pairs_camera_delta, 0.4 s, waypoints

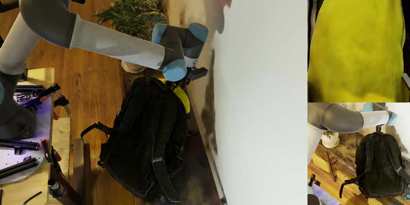R 90 -39 1002, -24 75 61, -70 30 -65, 69. Camera 1333, 0 -57 -82

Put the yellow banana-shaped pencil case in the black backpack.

position x=-72 y=+99 z=+10 rotation rx=-9.6 ry=-16.4 rz=+14.7 grip=-40
